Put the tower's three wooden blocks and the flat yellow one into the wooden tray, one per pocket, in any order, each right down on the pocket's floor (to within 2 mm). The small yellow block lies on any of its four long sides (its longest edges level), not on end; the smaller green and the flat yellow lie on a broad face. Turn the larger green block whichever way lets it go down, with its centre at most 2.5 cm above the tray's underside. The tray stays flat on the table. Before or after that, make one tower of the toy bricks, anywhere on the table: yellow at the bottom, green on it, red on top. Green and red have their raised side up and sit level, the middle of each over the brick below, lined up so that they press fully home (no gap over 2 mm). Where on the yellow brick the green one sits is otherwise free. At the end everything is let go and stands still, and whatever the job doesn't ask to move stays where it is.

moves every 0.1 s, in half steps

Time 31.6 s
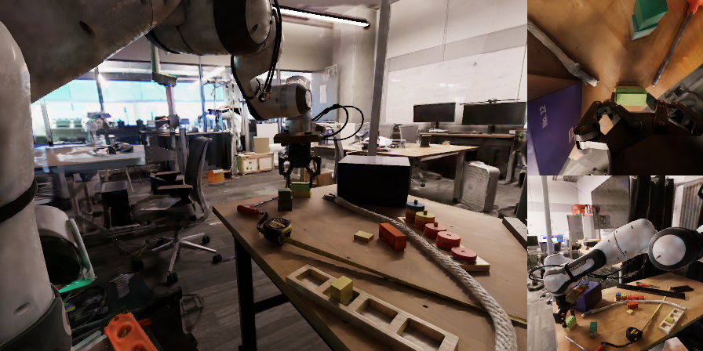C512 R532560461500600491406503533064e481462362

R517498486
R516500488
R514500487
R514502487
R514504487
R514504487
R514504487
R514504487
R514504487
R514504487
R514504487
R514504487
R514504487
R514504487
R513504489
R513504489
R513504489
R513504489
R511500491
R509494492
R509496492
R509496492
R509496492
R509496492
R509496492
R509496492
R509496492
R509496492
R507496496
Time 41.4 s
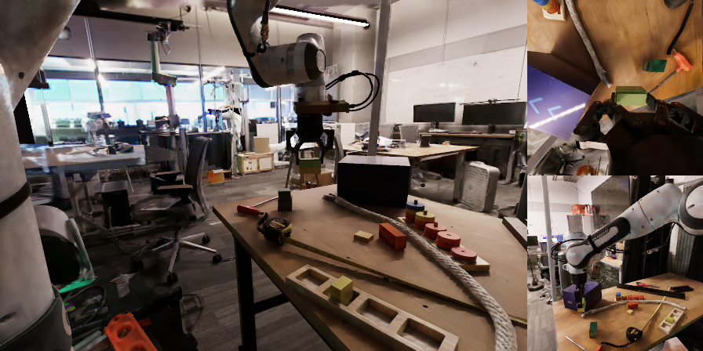C512 R537538442499600501401499489064e480437342

R519484341498410499490
R529502348501408498490
R538516355501408498490
R545548365501410498490
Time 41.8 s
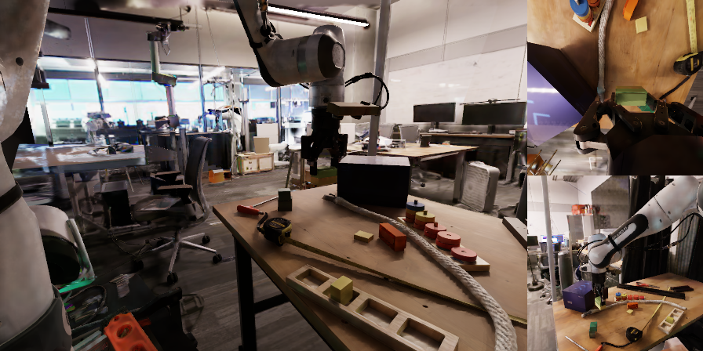C512 R543541419498600500416498445064e480429330

R552572376502412499490
R551582402502426499490
R549582425503438497490
R536556461501458496490
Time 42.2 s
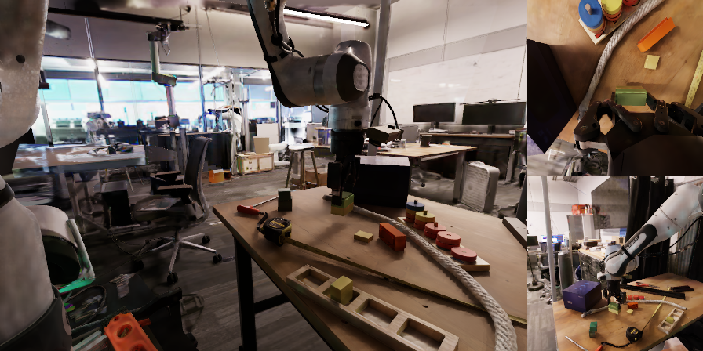C512 R550555402497600500441498419064e483429325

R527532485501472496490
R520510504499482496490
R518498511500490494490
R518496511500494494490
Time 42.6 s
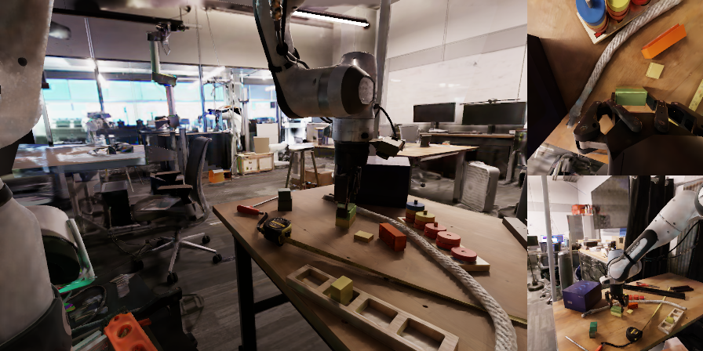C512 R551560400496600500448498415064e486431325

R518496511500496494490
R516498511499496496490
R516498511
R516498511
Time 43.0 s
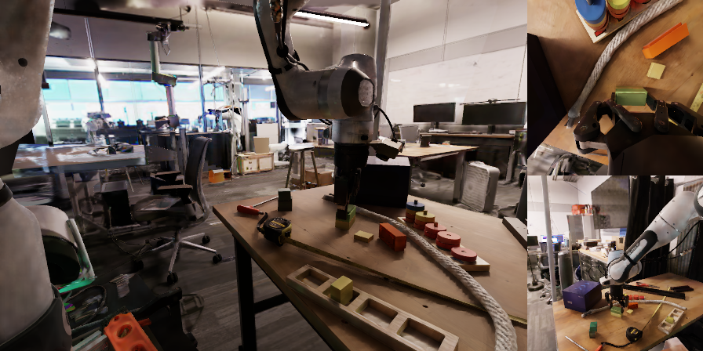C512 R551561400496600500448498414064e486431325

R518498511500496494490
R518498511500496494490
R518500511
R516500511
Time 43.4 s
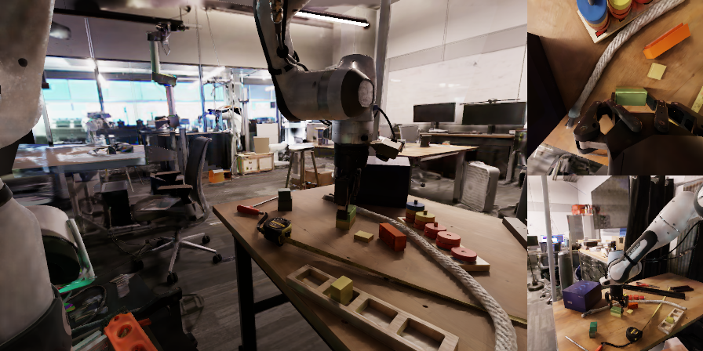C512 R551561400497600500449499414064e486432325

R516500511
R516500509
R516500509
R514500510
R512500510
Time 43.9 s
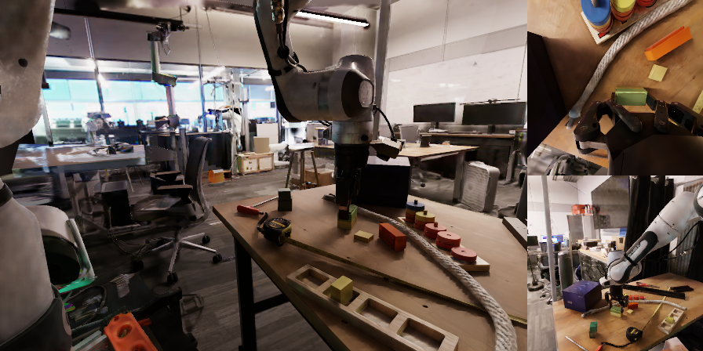C512 R552561400499600500450500413064e487432325

R510498509
R506498508
R503498505
hold
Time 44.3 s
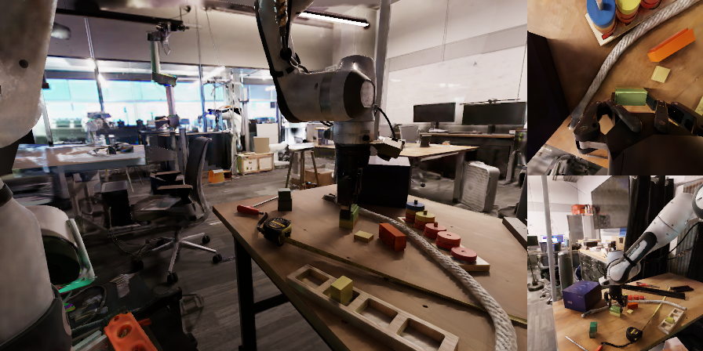C512 R553561402499600501450500413064e487432325

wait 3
R497498497
R497498497
R499498498
R499498498
R499498498
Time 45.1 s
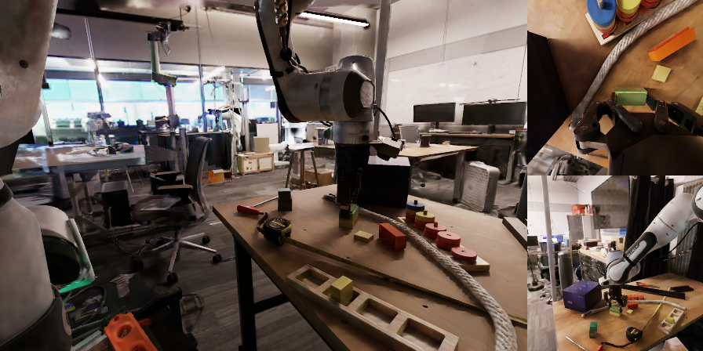C512 R553561402499600500450500414064e487433325

hold
R499498498499500502520
R501498498499500502520
R501498498500500500520
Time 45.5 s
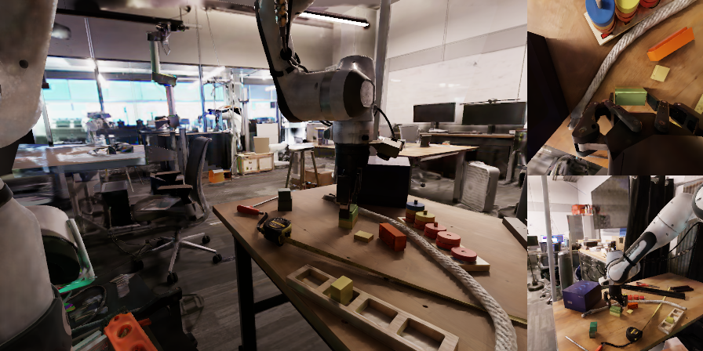C512 R553561401499600500450499414075e487433325

R502498501500500500513
R502498501502500501505
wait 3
R500490500
R500482500
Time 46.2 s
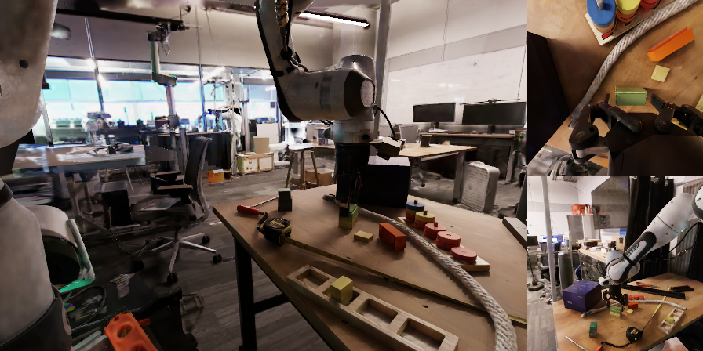C512 R553561402499600500450499414084e487432325

R501454496
R500428492503498505500
R506424479507488512500
R512432464511480520500
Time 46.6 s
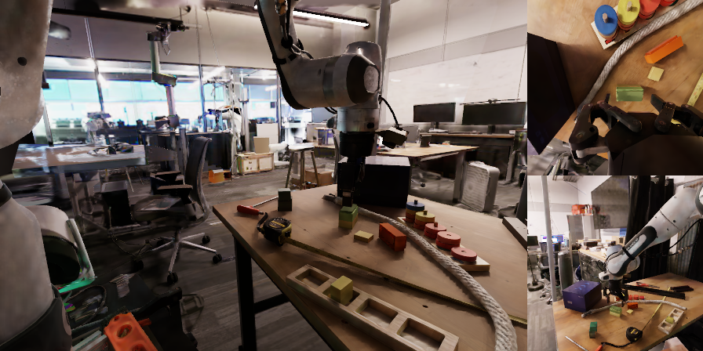C512 R554553401496600501451499413084e486431323

R527456443516466532500
R539478430519458541500
R549492423521450550500
R558502427521446556500
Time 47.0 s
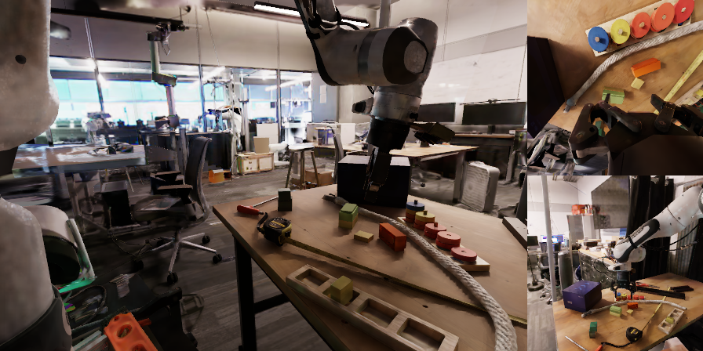C512 R560548387476597503471496405084e491433317

R562508437521446558500
R563510447518448559500
R556522464516456553500
R553536476513464543500
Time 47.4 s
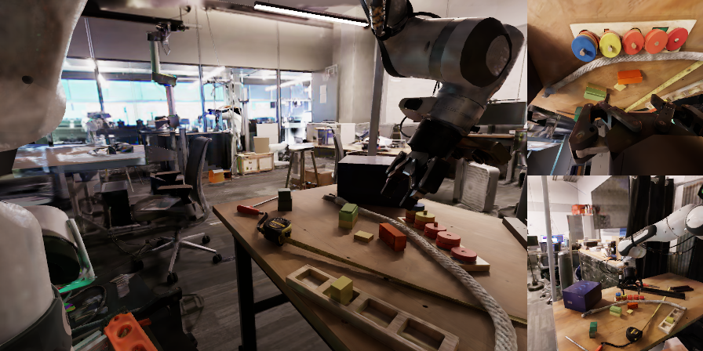C512 R566548376449586499496497400084e505448316

R543544487509474527500
R534546497506482516500
R524532505504488507500
R519514507501492502500e519546506
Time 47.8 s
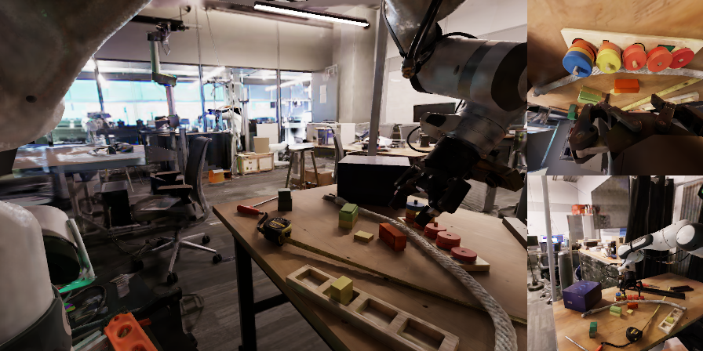C512 R569554374441580497504499400084e513461318

R515502506e512528501
R511498505
R510498503
R509502498
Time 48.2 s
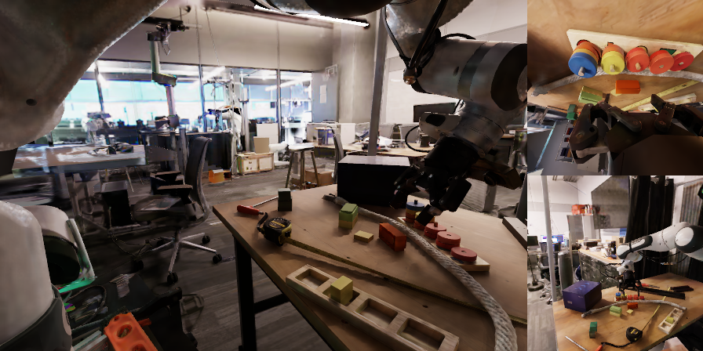C512 R570554375441581495506499400084e514464318

R507502498
R502504499
hold
hold
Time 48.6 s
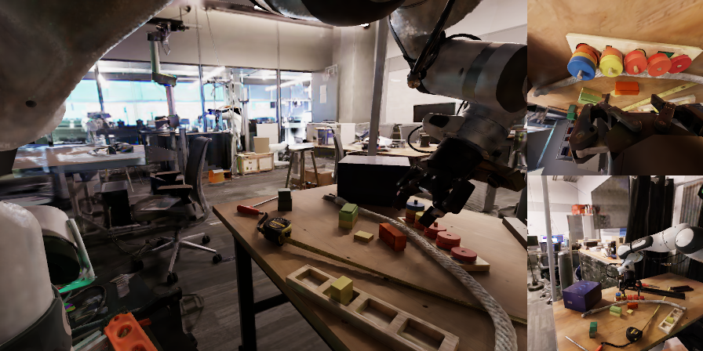C512 R571554374441580496506500400084e514465318

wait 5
R498504499
R496508499
R488524499
R480540498
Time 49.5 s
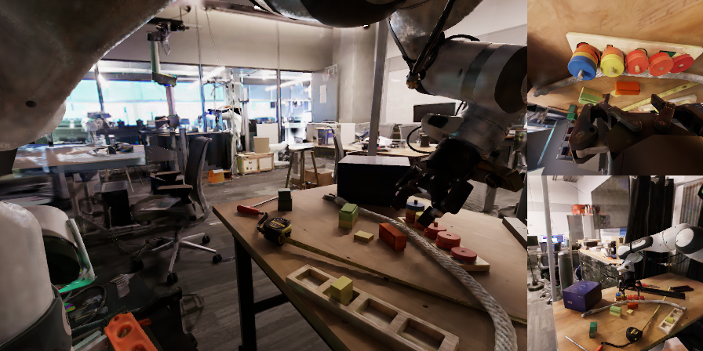C512 R570555375440580496506500400084e514465318

R473554499
R471562498e504490472
R474552495e504492470
R480540496
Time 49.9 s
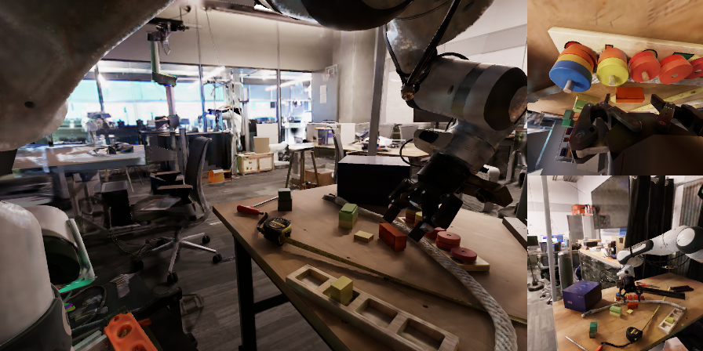C512 R567562375440580495507498400084e515466316

R488524499
R492514500
R495508503
R495508503
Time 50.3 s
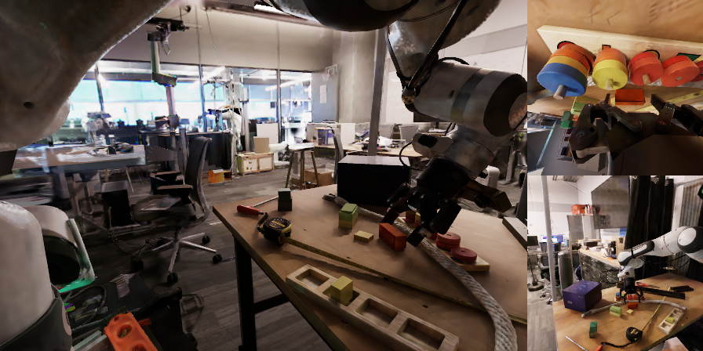C512 R566563374440580495506499400084e515466315

R495508503
R496508501
R494506498503500497460
R495502496501500498460
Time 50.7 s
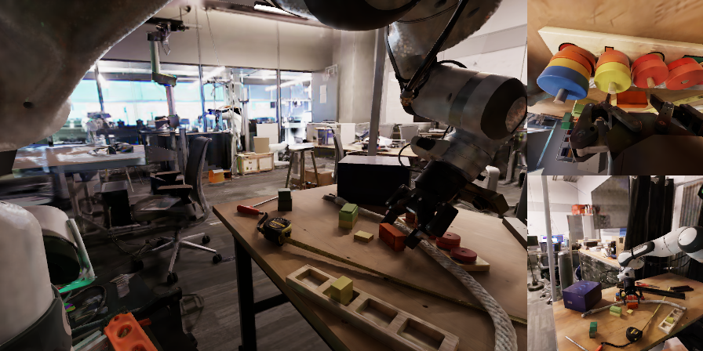C512 R566565375441580497506500400076e515466314

R497496495501500498460
R499492496501498498460
R499494498501498498460
R498496499500498500460
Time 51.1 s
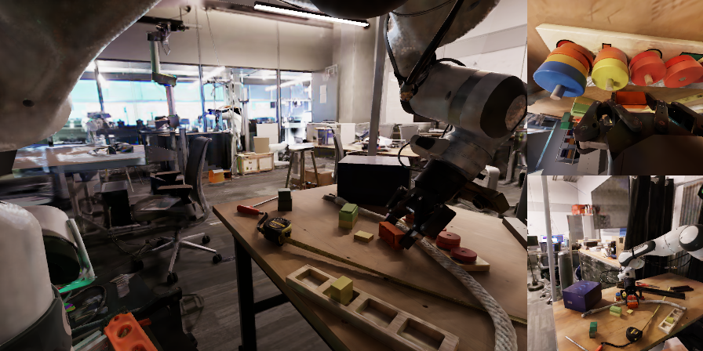C512 R566564374441581496506500400064e515464314

R500500500500498500460
hold
hold
hold
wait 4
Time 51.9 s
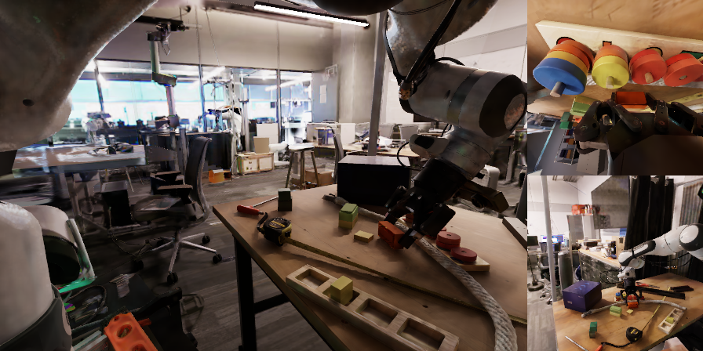C512 R565564374441581496506500400064e515464313

hold
R502494501
R502486501
R501450502
R501414502501502498490
R495380509501506488490
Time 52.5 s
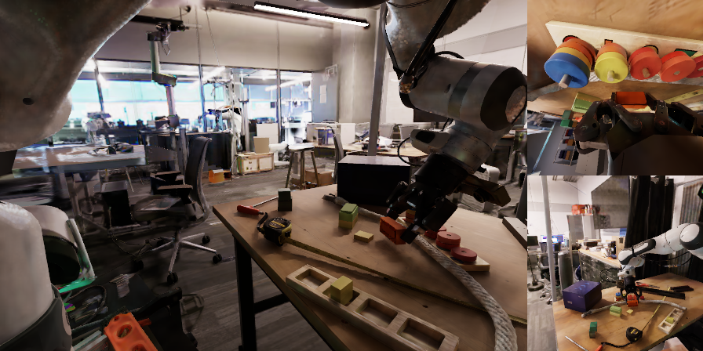C512 R567560375443582496507500400064e513461313

R485362516501510482490
R469384522501516469490e425364458
R457420527500522458490e404352456
R447460526498526449490
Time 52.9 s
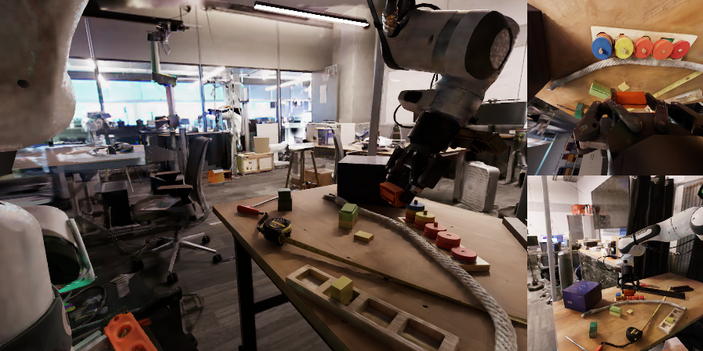C512 R568544381458591502502502400064e505446310

R440486520495528444490
R437498515492528441490
R437500509490528441490
R441496508489530438490
